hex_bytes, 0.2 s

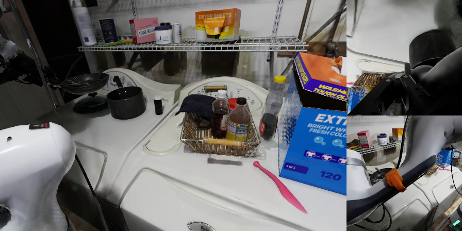R -528 244 731, 67 74 3, -5 0 100, 38. Camera 452, -4 51 86, 100 7 0

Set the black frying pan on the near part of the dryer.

9387818877F87EF804FFF
